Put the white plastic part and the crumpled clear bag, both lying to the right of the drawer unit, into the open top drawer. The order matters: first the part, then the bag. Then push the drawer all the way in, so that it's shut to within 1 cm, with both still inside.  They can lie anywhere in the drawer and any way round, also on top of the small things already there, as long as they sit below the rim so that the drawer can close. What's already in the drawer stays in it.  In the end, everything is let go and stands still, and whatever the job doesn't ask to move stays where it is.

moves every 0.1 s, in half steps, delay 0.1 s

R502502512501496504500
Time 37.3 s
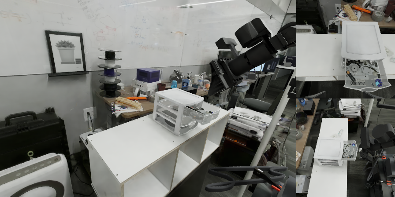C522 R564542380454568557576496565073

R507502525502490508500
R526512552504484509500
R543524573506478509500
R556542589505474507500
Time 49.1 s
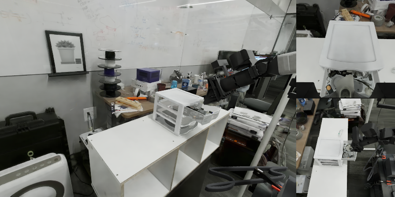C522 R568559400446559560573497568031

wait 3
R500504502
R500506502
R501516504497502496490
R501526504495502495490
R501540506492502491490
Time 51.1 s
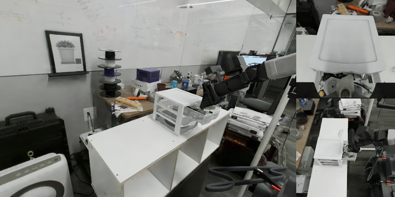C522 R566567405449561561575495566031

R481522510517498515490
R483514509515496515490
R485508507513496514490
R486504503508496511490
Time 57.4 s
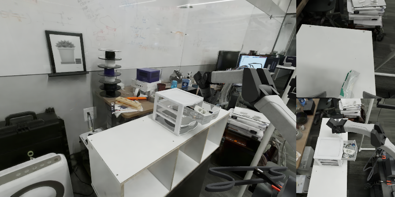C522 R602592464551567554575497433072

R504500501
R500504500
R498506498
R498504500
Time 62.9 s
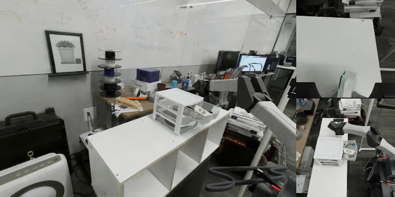C522 R606607464552571548571496430029

R499496506
R499496506
R499496506
R498496509
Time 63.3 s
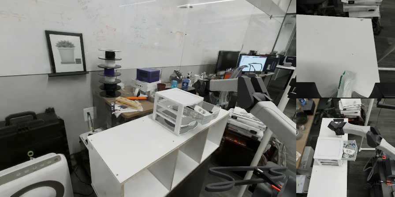C522 R606607464552571547571496430029

R498496511
R498496511
R498496509
R499502504
R500506502
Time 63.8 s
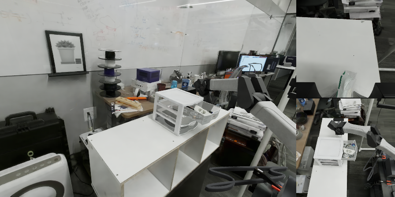C522 R606606465551571548571497429029

R500506502
R500506502
R502508500
R502508498
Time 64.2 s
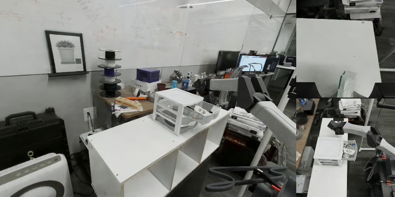C522 R605605466551570549571498429029

R501508496
R503508495
R503508493
R503508495
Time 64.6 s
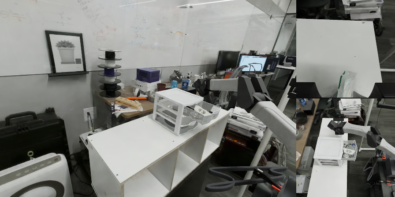C522 R605606466551570550571498429029

R501506496
hold
hold
R500480500504500497490
R500462500507502495490
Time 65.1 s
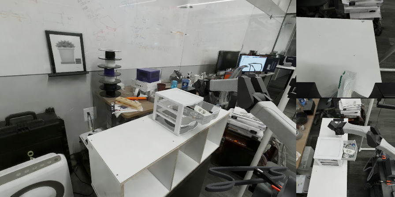C522 R606607465552570549571497429029

R491424498513496493490
R483384497517490493490
R471354485518474497490
R461328487523462504490
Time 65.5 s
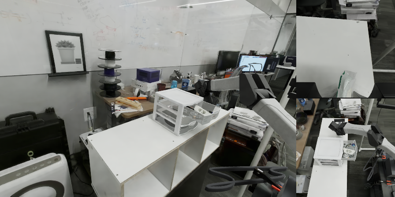C522 R608604461554569548572492431029

R451332479520450508490
R441348479517442513490
R438374475509438515490
R440398465502436512490
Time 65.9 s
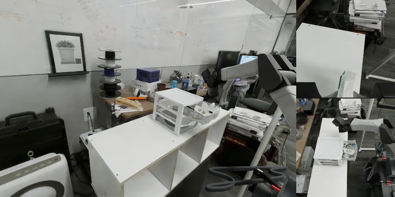C522 R606584454542568560584496447029

R443412456498436511490
R447414449498436511490
R449410449498438511490
R449406449500438510490
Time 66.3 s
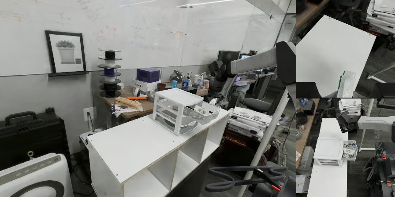C522 R600576446522573565596496471029

R453410446498438509490
R457418437495438507490
R462430428491438506490
R466440421489438504490
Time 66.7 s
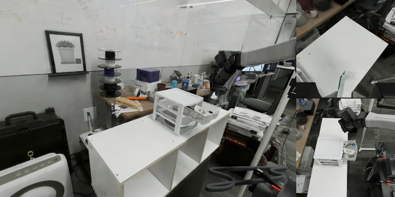C522 R595565440503573568600499497029

R466446419486440503490
R466450417486440503490
R463452415488440502490
R465454413488440502490
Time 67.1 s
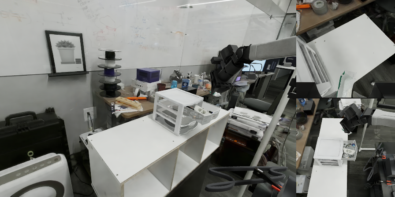C522 R591560432486577562597499523029

R463456413490440502490
R463462411490440502490
R459472412492440500490
R454480411492440500490
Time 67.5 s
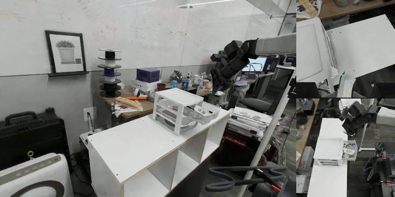C522 R588557423472580554589500546029

R454492411492440500490
R446502409492438500490
R447506416494444499490
R453506424496450499490
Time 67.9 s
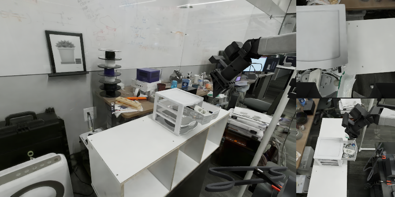C522 R583560413463583542574500567029

R465494444500466500490
R474482460503476504490
R480472471503486506490
R483470475503488506490
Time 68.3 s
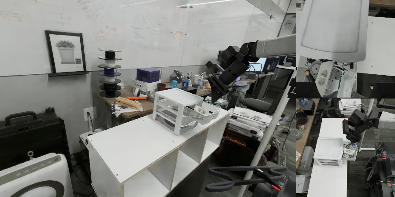C522 R581562409460584536567500575029

R483472475501490506490
R483472475501490506490
R484476479501492506490
R489484486501494504490
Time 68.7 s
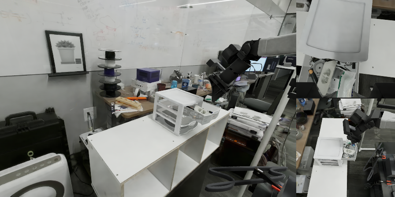C522 R580559407457583536564500577029

R495496493
R500504498
R500504500
R500504502
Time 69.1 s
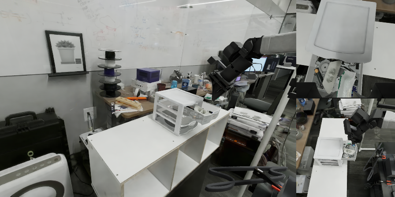C522 R579558405456583535563501578029

R501504504
R501504504
R501504504
R501504504
R501504504
R501504504
R500504502
R501504504
R501504504
R500502502
hold
R500502502
R500502502
R501506504
R501508504500502498490
R499518506497504494490
R497530507494506491490
R496542509492506489490
R496546511489508488490
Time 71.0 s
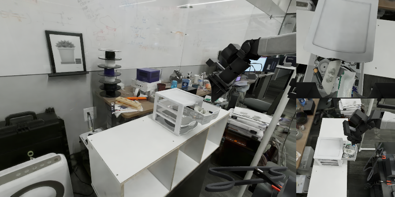C522 R578562405458585532563501578029

R498542511492508489490
R498536513492508491490
R496522513497506494490
R493512516499506496490
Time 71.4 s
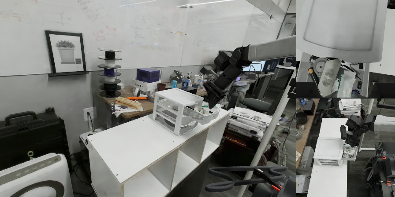C522 R578570405463589526563503577029

R490500520502506498490
R486498525504506499490
R483494530507506503490
R480488534511506504490
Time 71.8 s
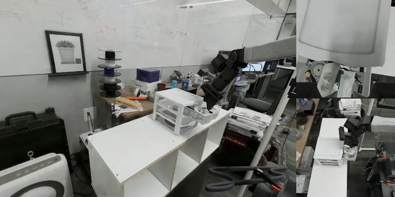C522 R577572407464590526563503577028

R476486543518506511490
R473486548526504517490
R477488541523504516490
R481494528524504520490
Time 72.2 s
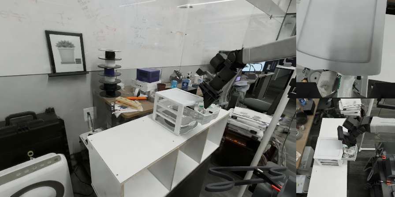C522 R574572412461586532563500577028

R483490519527502525490
R488486512527502525490
R493482505523502524490
R494484503518504521490
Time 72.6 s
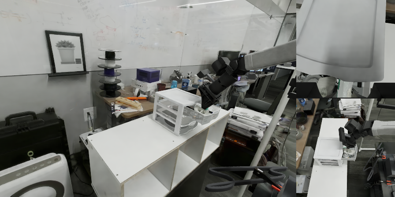C522 R572575412454579540563497578028

R502486500511504516490
R505490495504506511490
R505490495502506510490
R505490493502506508514
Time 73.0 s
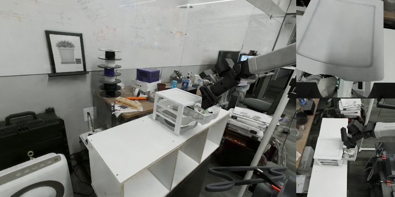C522 R572575412451576544563496577028

R507490493499504506508
R507490493499504506507
R507490493499504506500
R507490493499504504500
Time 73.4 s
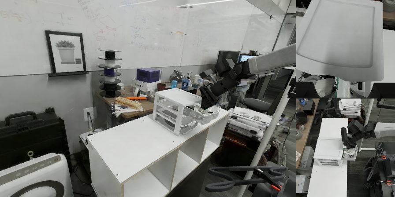C522 R572575413451575544563496577033

R507490493
R505490495
R504490497
R502492500
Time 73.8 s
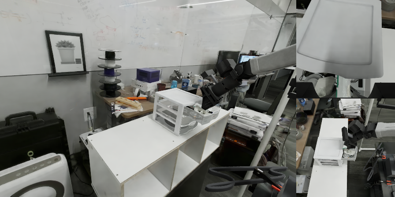C522 R572574412450574545565497576033

R500494500
hold
hold
hold
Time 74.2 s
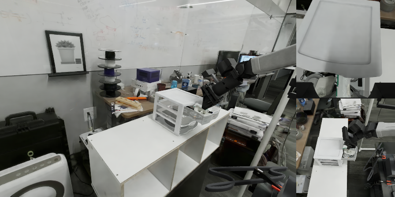C522 R573574411450575544565498576033

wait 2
R500480498505500505500
R501464496508498509500
R504436491513498516500
R506418489518498521500
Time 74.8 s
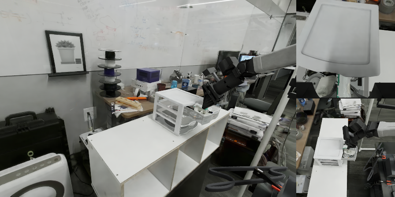C522 R573568411448571547565497576033

R512422475525500526500
R516430464532502530500
R519456451535504534500
R521468451539506535500
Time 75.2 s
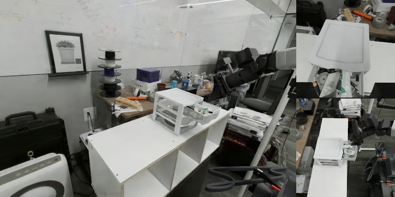C522 R577557404440557556567496574033

R521482449541510535500
R522486447541510535500
R520510455532512526500
R518532464524512520500
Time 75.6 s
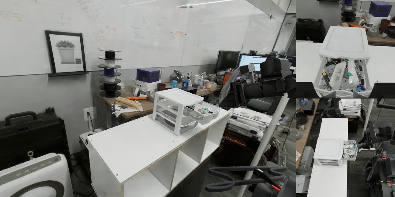C522 R583559391437539568572496569033

R502558489505508505500
R497578507490508492500
R490568522487504486500
R488564523489502486500
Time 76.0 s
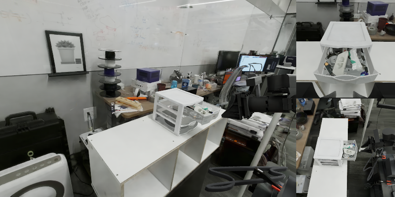C522 R584570388439541568574499567033

R492538520496502489500
R496514519505502493500
R498498521509502494500
R498496519509502494500
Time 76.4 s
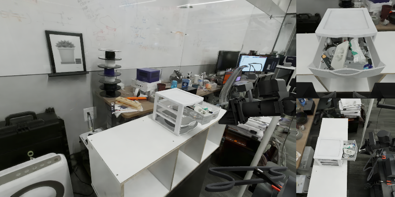C522 R583575388440546566574501567033

R497500517507502495500
R497500517507500495500
R499500515506500497500
R500498510
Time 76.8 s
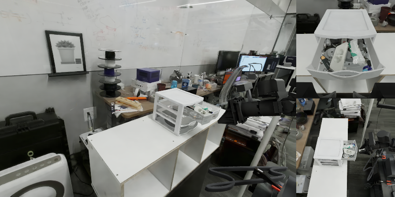C522 R583576389441546566575499567033

R500494508
R499494504
R498496502
hold
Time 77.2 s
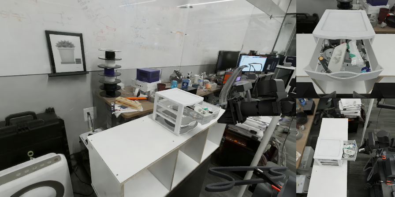C522 R583576390442545567575497566033

hold
hold
R492498510500500498500
R487500517497502496500
R480500524
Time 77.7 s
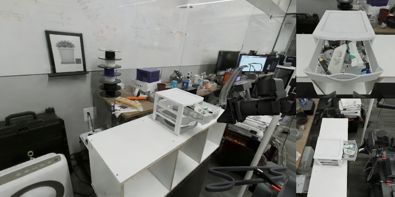C522 R581575391442546567574497567033

R479500528495504497500
R474500536495504497500
R469500541496504499500
R464500548496504499500
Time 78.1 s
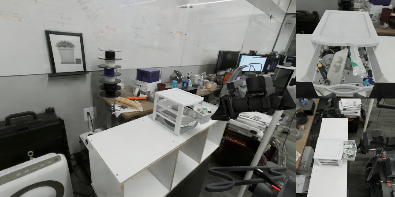C522 R577575396442549566573495568033

R459500553494506501500
R459498553496506501500
R464496546496506503500
R474498534496506503500
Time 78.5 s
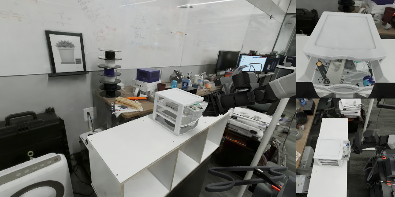C522 R570576405443551565573495568033

R479498527496504503500
R480498524
R483498519
R488498512496504503500
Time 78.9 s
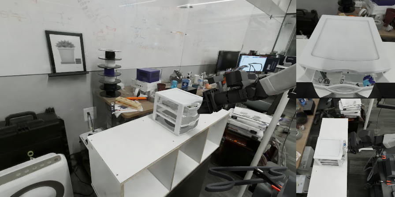C522 R566576409443551565573495568033

R490498510496504503500
R490498512496504503500
R490498512
R490498512497504505500
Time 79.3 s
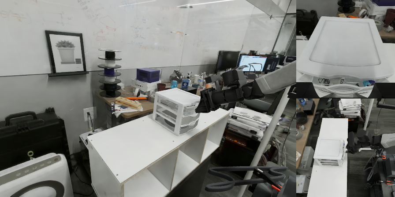C522 R565575410443551565573495568033

R490498512497504505500
R492500510
R495500507
hold
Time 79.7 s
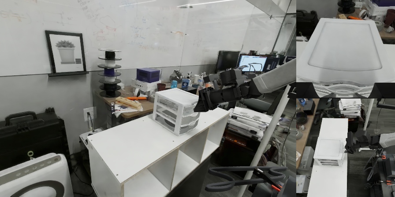C522 R563575412443551565573496568033

hold
hold
R506500491
R516500479498502502500
R533500459
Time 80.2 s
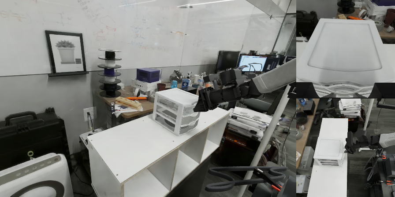C522 R563575412443551565574496568033

R551502437498500502500
R559486425503498506513
R562470429508498509513
R551450439513496514524
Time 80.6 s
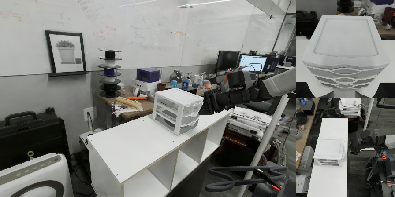C522 R570573404443548567575497566047

R538440444515494515517
R528450454513494514519
R523466459510496510508
R518496466501496506506
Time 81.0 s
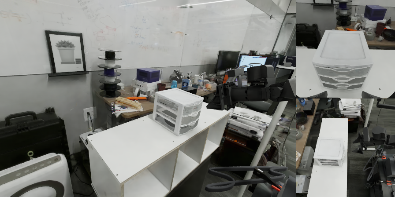C522 R575560400440535572575494566074

R513514471496496503500
R510522476492496502500
R508522476492496502500
R510522478492498502500
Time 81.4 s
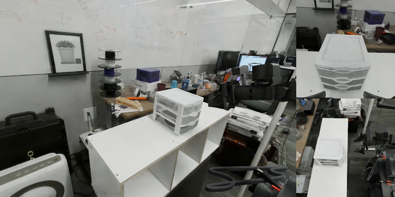C522 R575559399439534572575494566074

R510522478494498501500
R508518480494498501500
R504510487
R501502494
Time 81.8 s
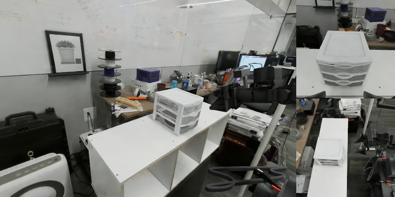C522 R576562397439535571574496567074

R499504496
R501506496
R502506498
R502504498
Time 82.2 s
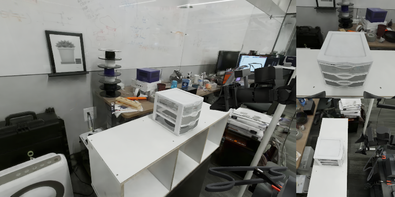C522 R576562396438535570574497567074

hold
hold
hold
hold
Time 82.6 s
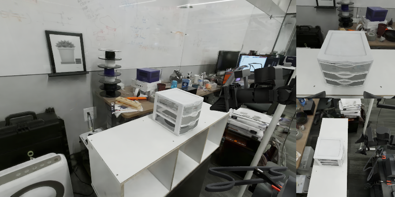C522 R576562396438536570574497567074

hold
hold
hold
hold
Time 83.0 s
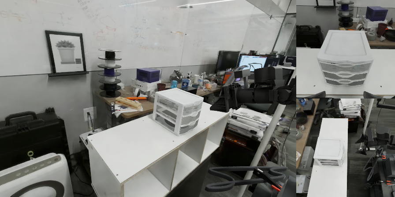C522 R576562396438536570574497567074

hold
hold
hold
hold
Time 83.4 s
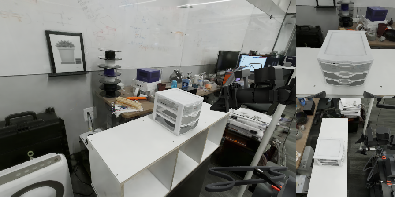C522 R576562396438536570574497567074

hold
hold
hold
hold
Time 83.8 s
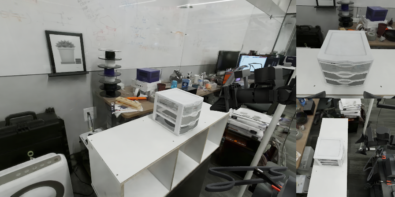C522 R576562396438536570574497567074

done
